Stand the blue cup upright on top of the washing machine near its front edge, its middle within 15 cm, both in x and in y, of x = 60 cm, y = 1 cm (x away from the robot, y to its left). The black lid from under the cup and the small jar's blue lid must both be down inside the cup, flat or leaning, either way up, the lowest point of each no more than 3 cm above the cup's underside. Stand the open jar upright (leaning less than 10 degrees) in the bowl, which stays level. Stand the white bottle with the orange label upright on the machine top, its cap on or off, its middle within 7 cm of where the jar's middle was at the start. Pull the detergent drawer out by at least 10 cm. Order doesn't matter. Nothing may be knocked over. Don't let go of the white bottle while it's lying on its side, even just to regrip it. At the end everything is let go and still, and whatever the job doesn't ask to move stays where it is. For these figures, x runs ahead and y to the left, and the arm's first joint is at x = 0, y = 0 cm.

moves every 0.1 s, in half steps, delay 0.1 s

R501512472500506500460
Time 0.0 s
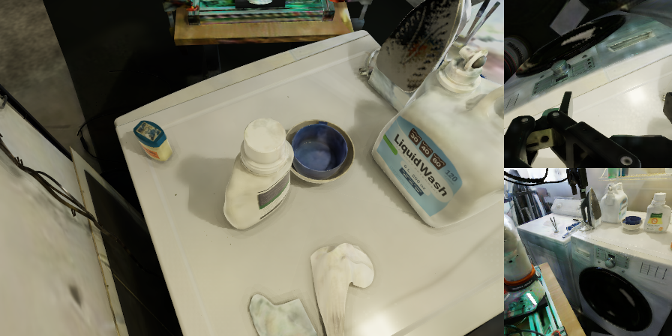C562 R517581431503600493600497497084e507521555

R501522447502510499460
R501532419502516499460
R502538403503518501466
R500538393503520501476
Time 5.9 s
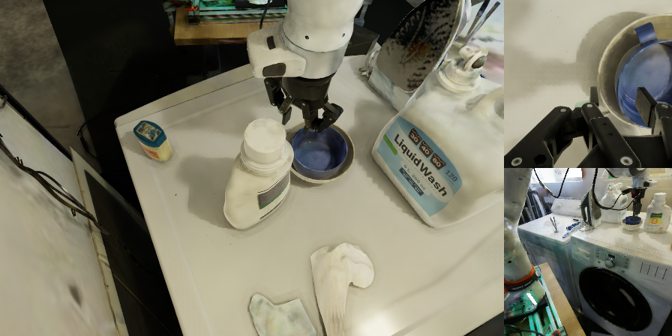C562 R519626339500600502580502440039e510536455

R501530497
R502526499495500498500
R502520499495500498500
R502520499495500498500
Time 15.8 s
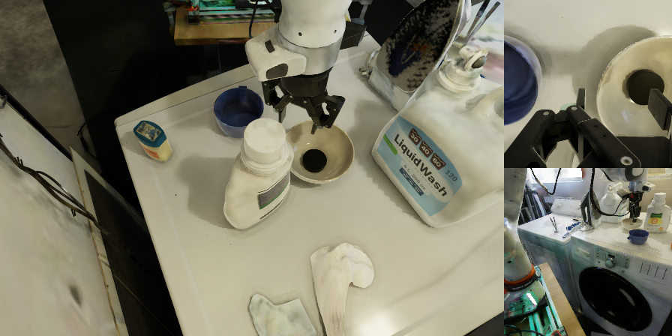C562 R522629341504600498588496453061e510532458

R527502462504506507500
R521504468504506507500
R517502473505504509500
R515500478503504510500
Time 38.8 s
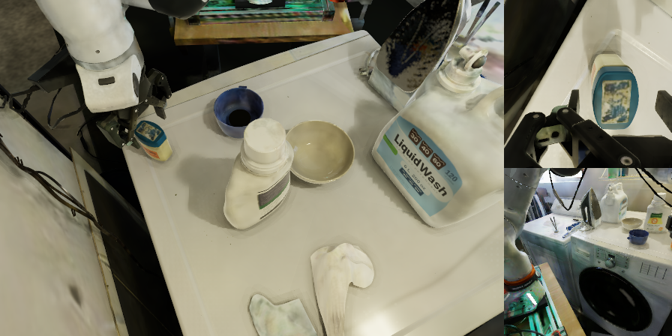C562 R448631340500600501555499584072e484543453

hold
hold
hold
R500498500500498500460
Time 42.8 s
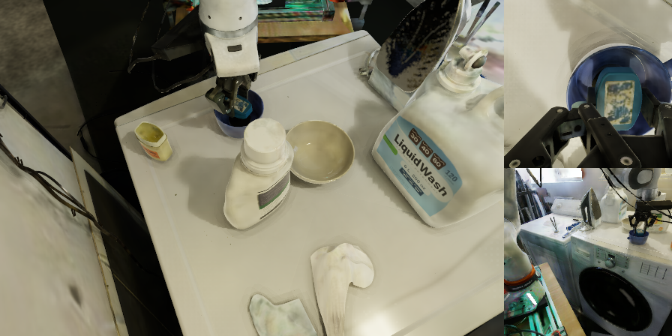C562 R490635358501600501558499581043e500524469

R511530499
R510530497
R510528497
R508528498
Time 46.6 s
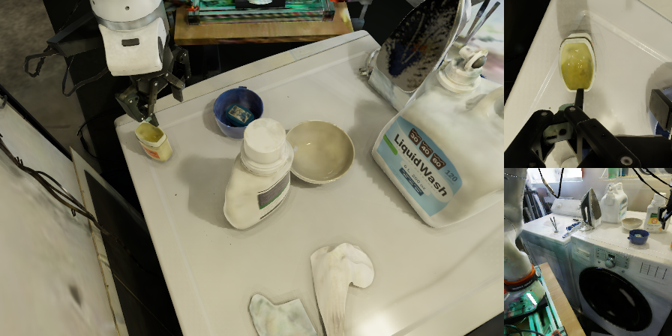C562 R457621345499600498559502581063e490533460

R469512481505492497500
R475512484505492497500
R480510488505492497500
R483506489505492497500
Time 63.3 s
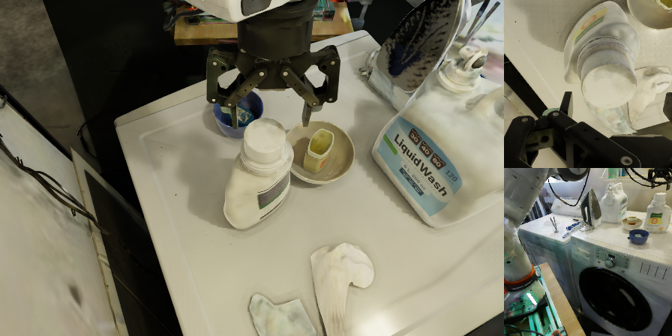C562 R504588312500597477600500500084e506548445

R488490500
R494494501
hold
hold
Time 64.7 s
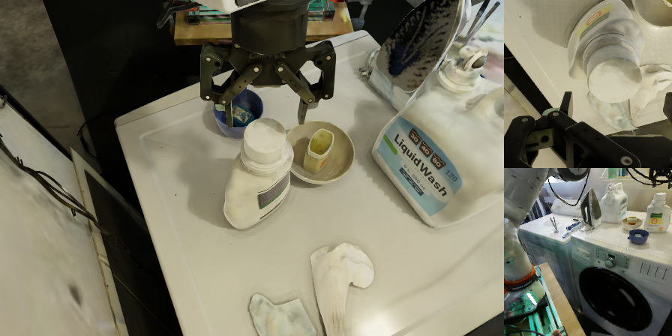C562 R503587312500597476600500501084e505548446

R499538503499500498500
R500540504
R498534505
R498528508
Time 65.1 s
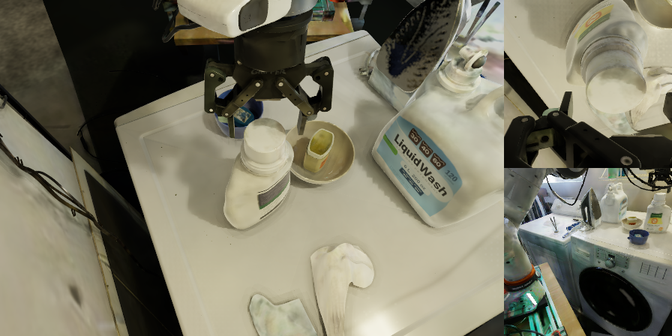C562 R503592311500597475600501501084e505546447

R498522508
R497518506
R498516505
R497516504
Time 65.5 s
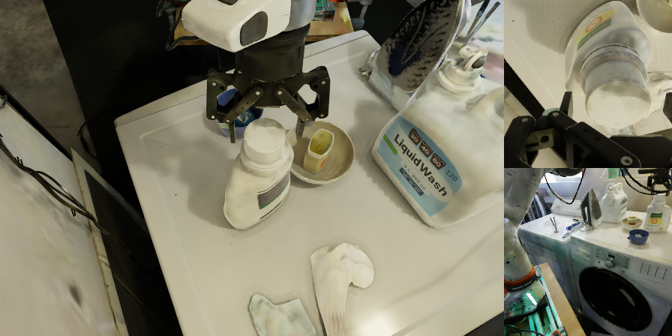C562 R503596312500597476600501501084e505544448

R499518503
R498514501
R498508501
hold
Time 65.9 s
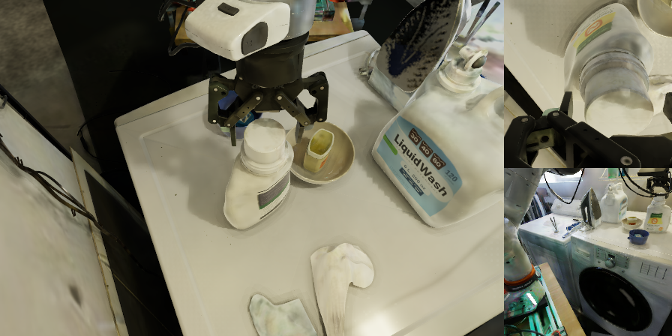C562 R503599312500597476600501502084e505543449

hold
R497496499
R497498499
hold
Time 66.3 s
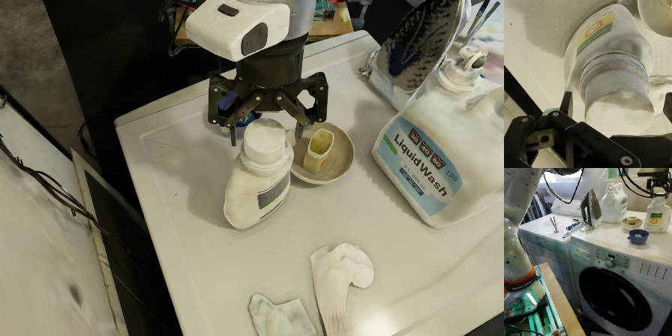C562 R503599312500597476600501502084e505543449

hold
hold
R504500498
R504500500
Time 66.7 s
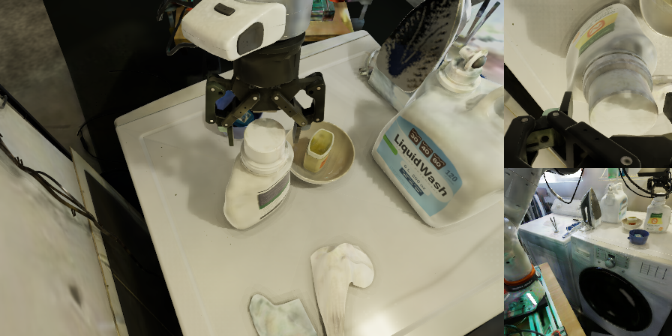C562 R503599312500597476600501501084e505543449

hold
hold
hold
hold
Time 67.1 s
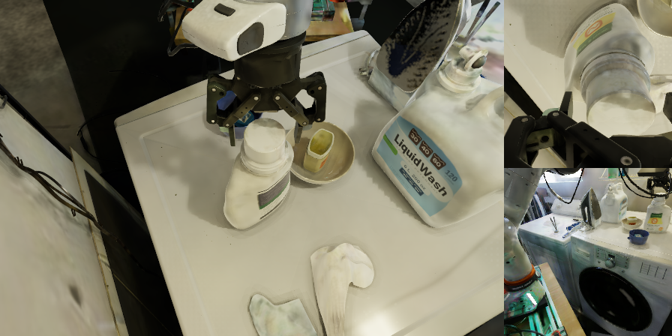C562 R503599312501597476600500501084e505543449

hold
R500500500500500500460
R500500500500500500460
R500500500500500500460
R500500500500500500460
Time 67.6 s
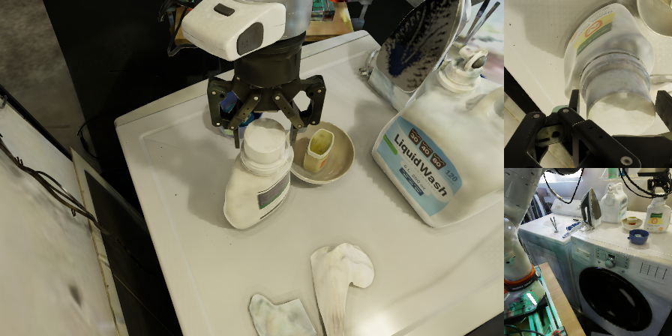C562 R503599312501597476600500501068e505543449

R500500500500500500460
R502500499500500500460
R502500499500500500460
hold
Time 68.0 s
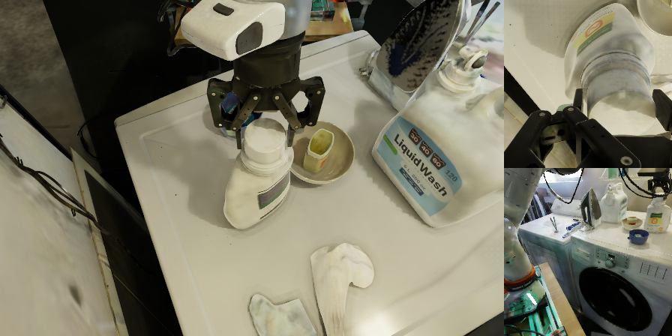C562 R503599312501597476600500501065e505543449

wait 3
R502480499500494500490
R502462499500488500490
R478442505500476500490
R453422510500468500490
R425424514497466499490
R405432513495468498490
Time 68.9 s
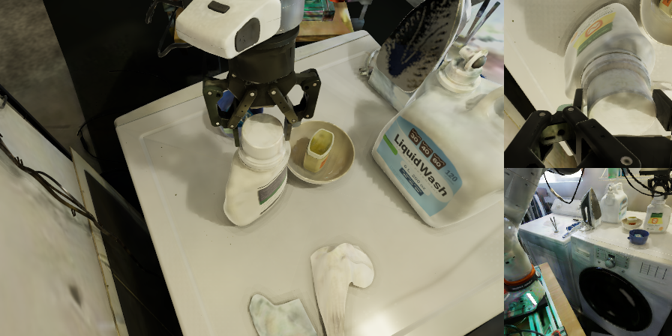C562 R501597314503597477599500511065e503543449

R408446516495472498490
R412456523497472499490
R418462529497470499490
R430462531497472499490
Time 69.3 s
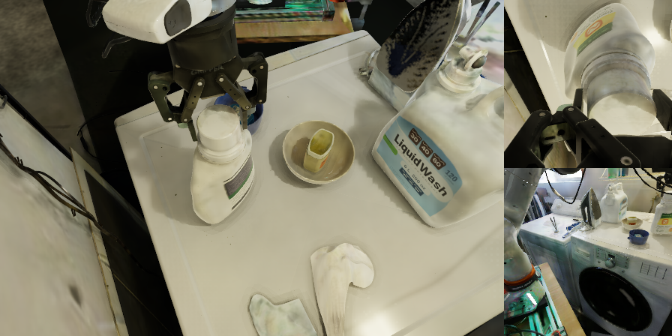C562 R486595316507597477597499525065e497542450

R431462540497472499490
R429460550497470499490
R435458552497472499490
R436456562497472499490
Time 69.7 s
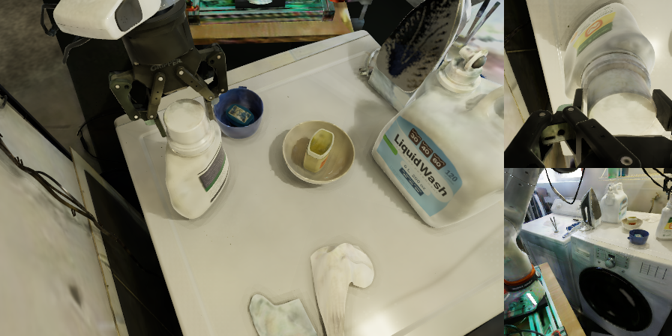C562 R474596320510597478593499538065e492541452

R437456569497472499490
R446458568497472499490
R447458574497472499490
R450458580497472499490
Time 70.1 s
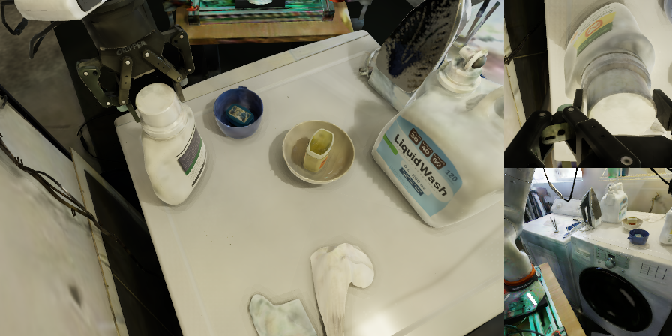C562 R463596328513597480587499549065e488537457

R455458577497474499490
R461466571497474499490
R468470563496476500490
R477474554496478500490
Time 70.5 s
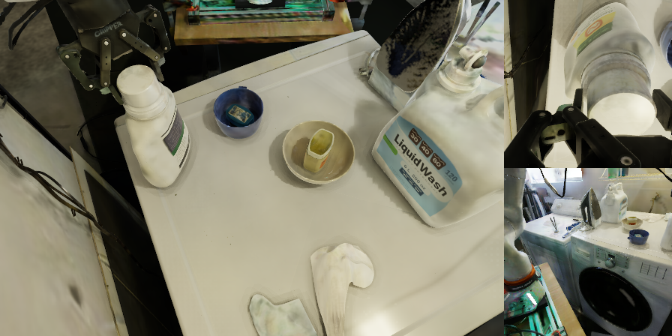C562 R455597338516597482580498560065e486532463

R482474542496482500490
R489468529496486500490
R493472517496488500490
R498478508496490500490
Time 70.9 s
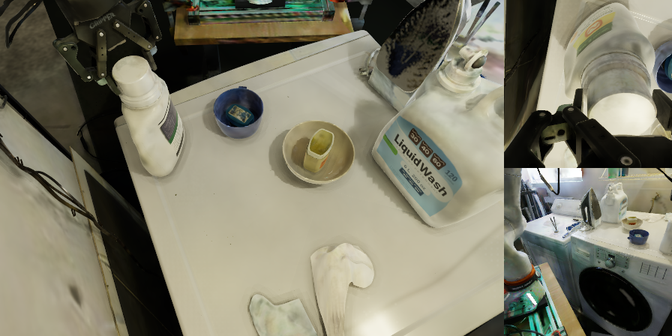C562 R452599344517597484575498567065e485530466

R498484505496492500490
R500490504496492500490
R499496503496492500490
R499502503497494499490
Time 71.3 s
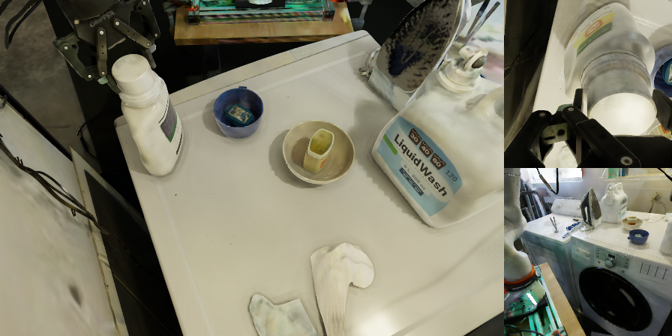C562 R452599344517597484572499569065e485529467

R498500501497496499490
R500500500
hold
hold
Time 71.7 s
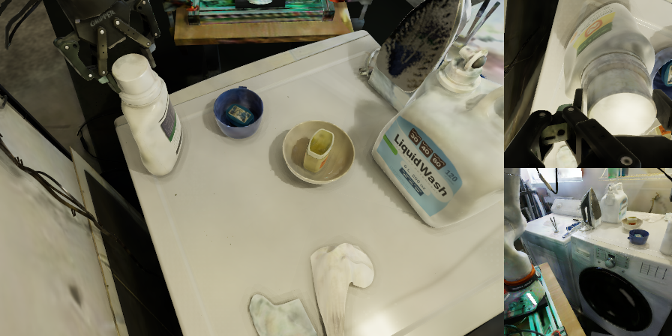C562 R452599345517597484571499571065e485529467

hold
R500498500497498499520
R499494498497498499520
R499482498499498498520
R499470498499498498513
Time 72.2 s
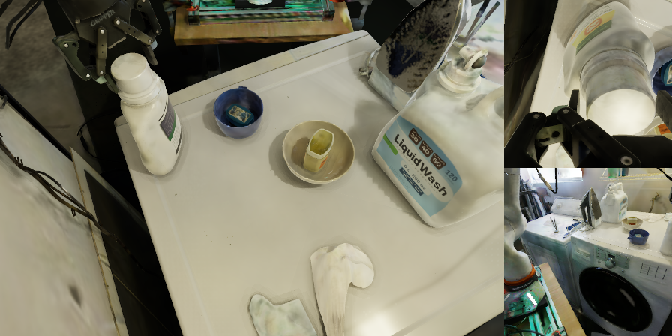C562 R452599345518597483570499571076e485528468

R497454499
R496440500
R505416513509508491500
R512398523515518482500
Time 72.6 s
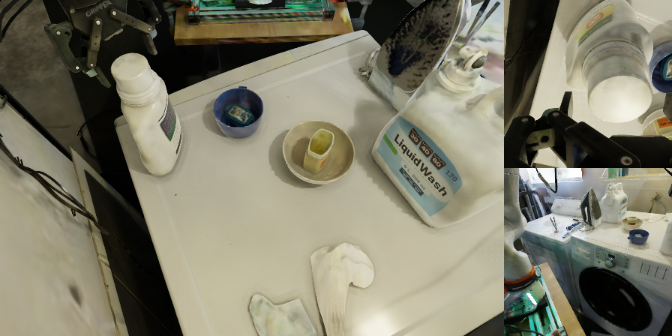C562 R452594344519597482570500571084e485528468

R527416545518524479500
R537442559518528479500
R548470572520528478500
R540488565516522484500
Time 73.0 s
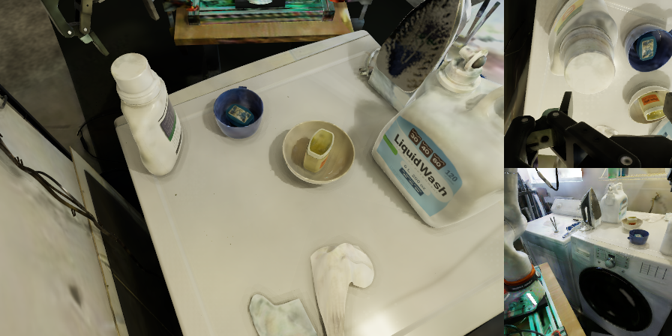C562 R457583349527595485576489564084e486527470

R545496574517520486500
R550502582519522485500
R555502593520524482500
R545500582517520486500
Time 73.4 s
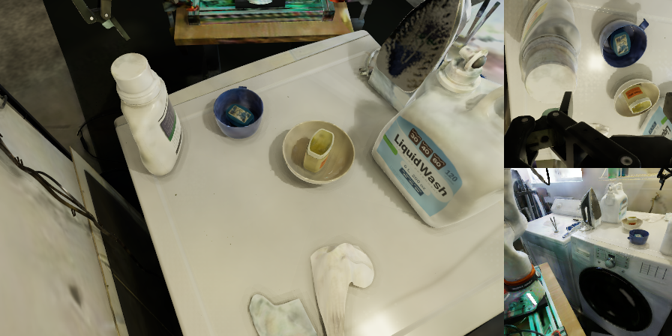C562 R464582357534593488579479557084e489522475

R545506587517520486500
R548510588516522484500
R554518594520524482500
R541514580517522486500
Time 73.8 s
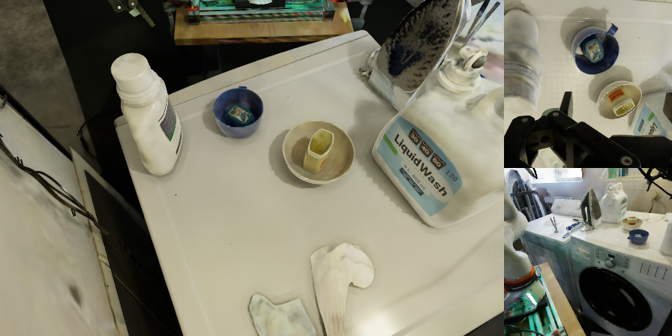C562 R471584367541591491582468549084e493518483

R541518580516522487500
R543522579515524485500
R548528583515526482500
R537522567513522486500
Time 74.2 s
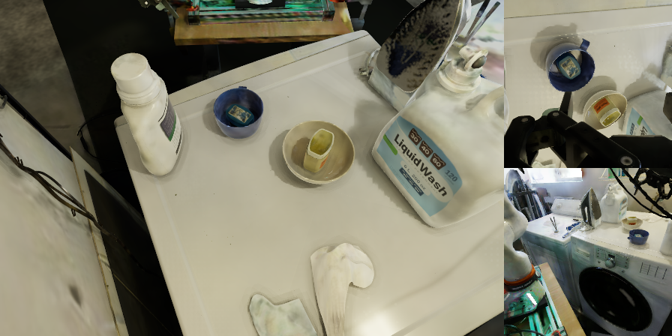C562 R479588377548588494582458539084e497515489

R536526565512522489500
R537528564512524489500
R542534568513526486500
R533526557510522490500
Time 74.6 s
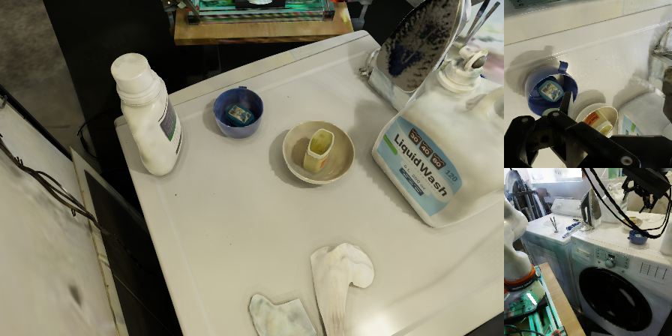C562 R486594387554584495581449529084e501513496

R534526559512524489500
R537526559512524489500
R542530564513526486500
R533524552510522490500
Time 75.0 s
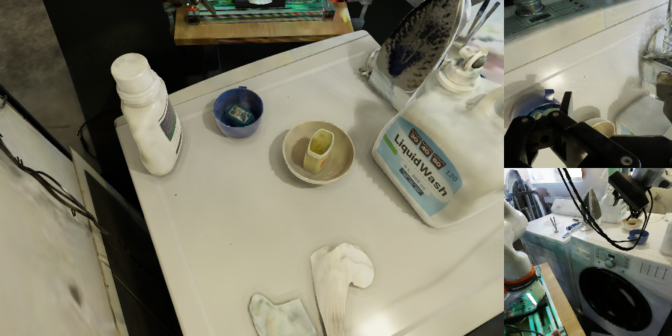C562 R492600396560580495579441518084e505511501

R535528551511522487500
R537530551511524487500
R541536555515526485500
R533528544512522489500
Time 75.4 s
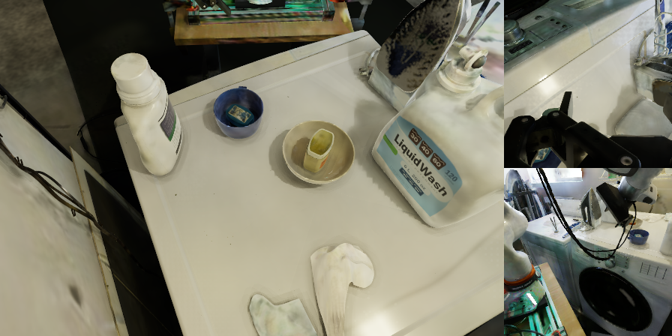C562 R499607404566575494575434508084e508511506

R535532543512522489500
R536534542511524487500
R540542544514524483500
R534532536511520487500
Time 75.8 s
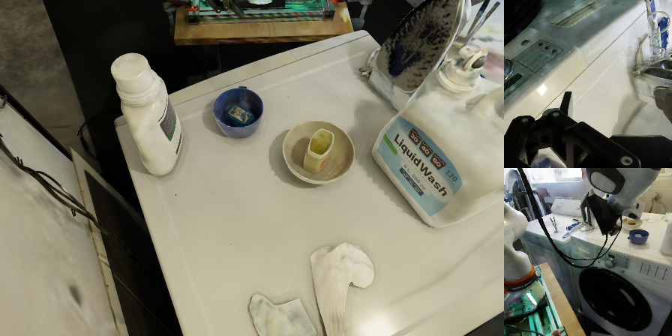C562 R505615412571570491570429497084e510511509

R534536534511520487500
R536540528513522486500
R541548532514524483500
R534538525511518487500
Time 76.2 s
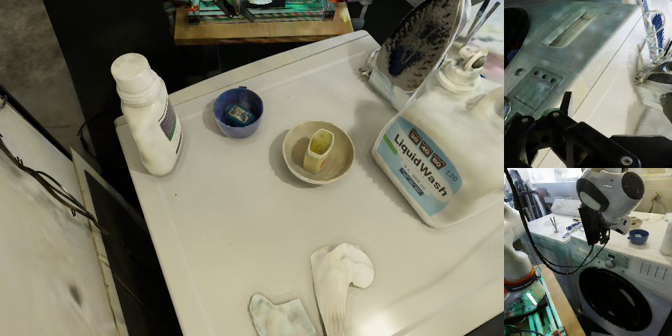C562 R510624418575565488563424486084e511510510

R535542522511518487500
R536548517510518485500
R541558516511520483500
R534548511510514485500
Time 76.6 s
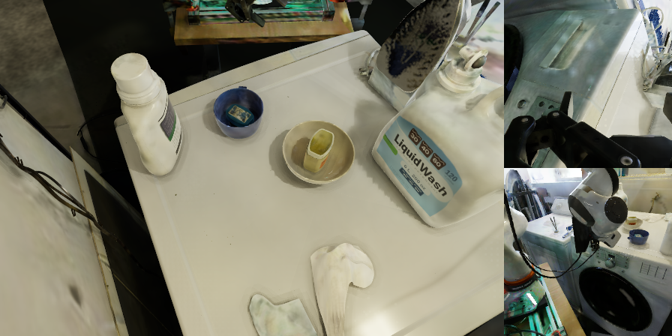C562 R516632424579560484555421474084e511510509

R532556508510514485500
R531560503511514483500
R536570503513516482500
R530560500509512484500
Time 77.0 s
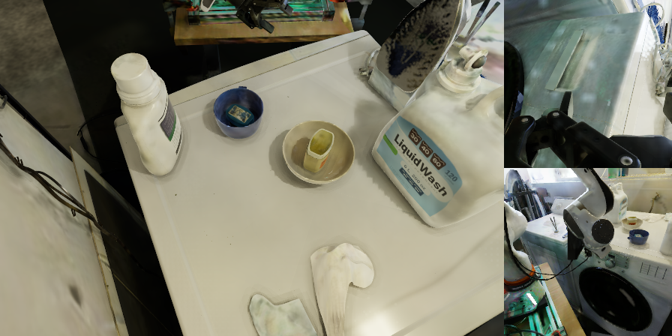C562 R521642429581555479546419465084e508511505

R530566500509512484500
R531568499511514483500
R534574500511516483500
R529566498509512484500
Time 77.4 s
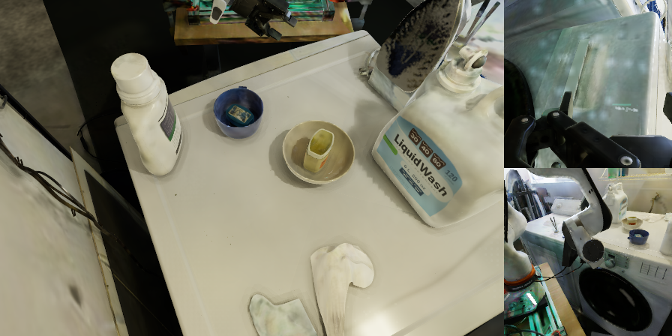C562 R526652432583549475536417457084e502513495

R525562495508510486500
R522554490507508487500
R519548485505508488500
R516542484506506490500
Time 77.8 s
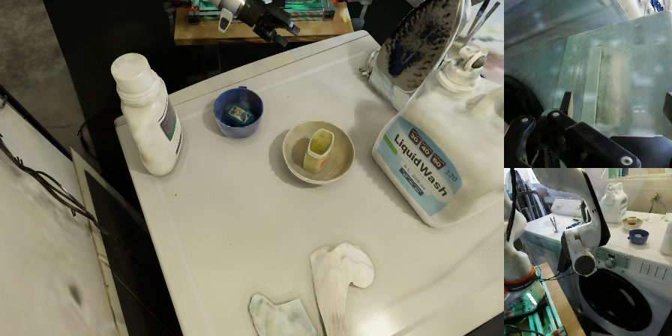C562 R530660436585545471527417450084e495517485

R513536482504504491500
R510530476503502494500
R508526473502502495500
R506524474502502495500
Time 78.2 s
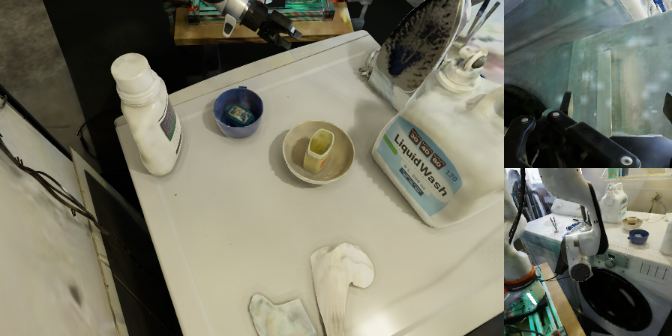C562 R533665438585543469522418447084e491520479

R506522474
R507522476502502495500
R506518474
R503514473
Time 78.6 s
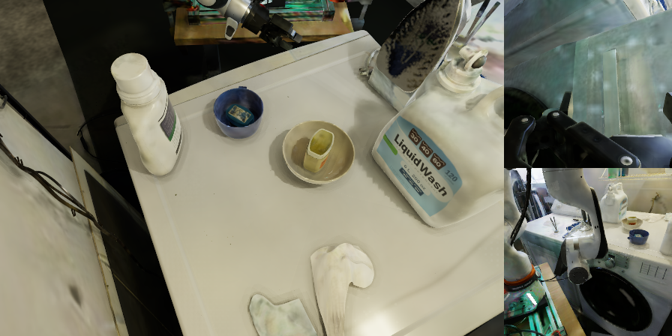C562 R534668438585542468519419445084e489522476

R503508471
R502504470
R499502469
R500502470
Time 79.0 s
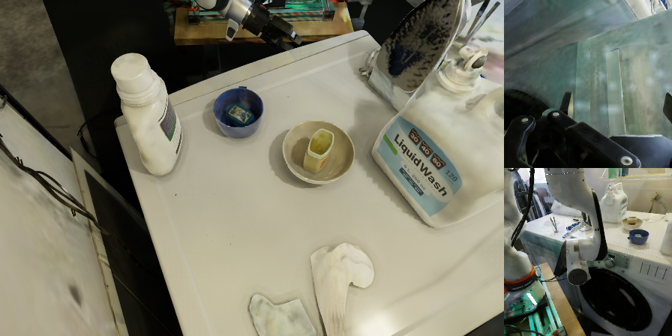C562 R534669438585541467518419445084e489523474

R500502475
R502502483
R500502491
hold
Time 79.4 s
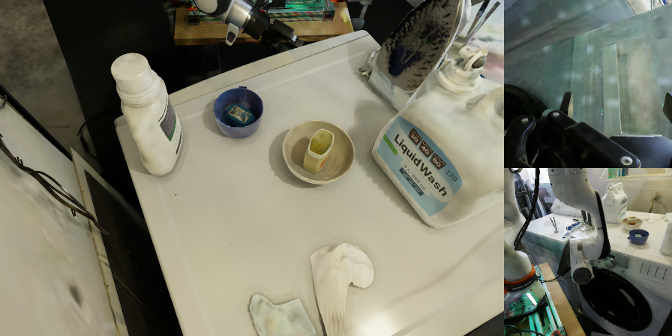C562 R534669435585541468520418446084e489524472

R497496499
R498494501
R501492502
R501494502
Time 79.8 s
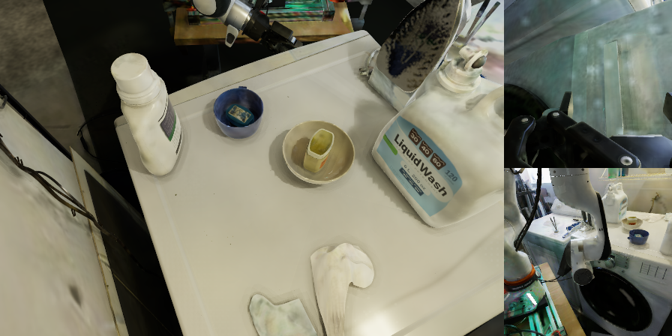C562 R534670434585541468519418446084e488525471

R501494502
R501496502
R501496502
R499496503
R499496503
R499496503
R499496503
R499496503
R499496503
R500496504
R500498504
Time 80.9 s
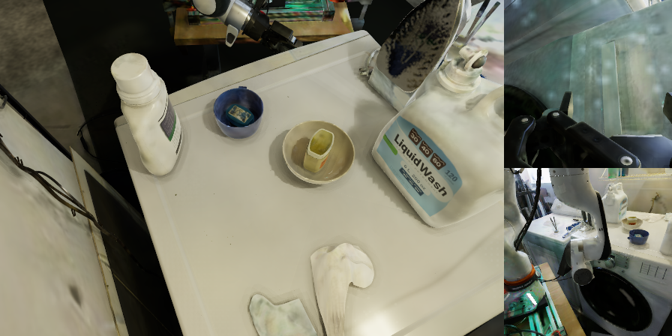C562 R534669434586540468518418446084e488525472

hold
hold
hold
hold
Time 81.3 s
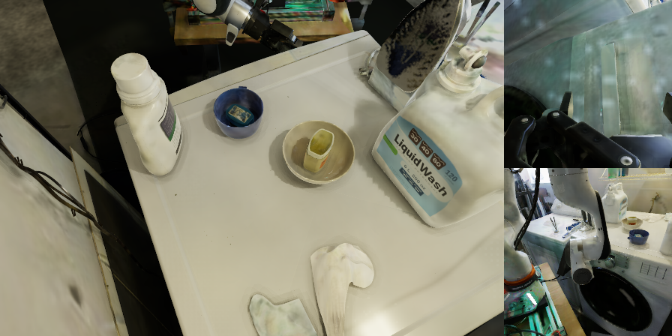C562 R534669435586540468518418446084e489524472

hold
R503510485500500500460
R509520470500500500460
R513530457500500500460
R518538449500500500468
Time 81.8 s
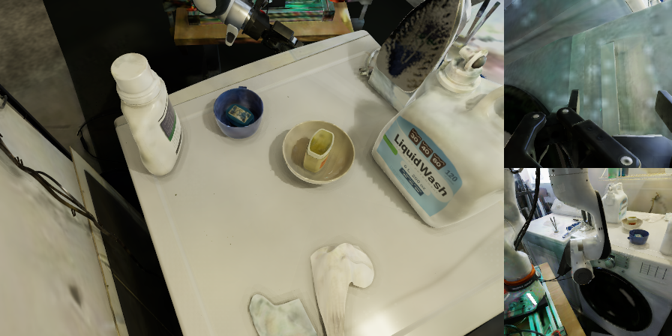C562 R534669434586540468518418446068e489525472

R521540454502500499477
R519548460502500499487
R517550465
R515550469
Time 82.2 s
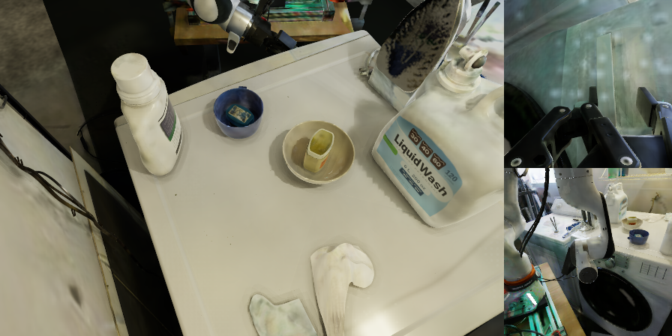C562 R535671429586539469518417447040e488527468

R512550473
R513548477
R510550481
R510550485
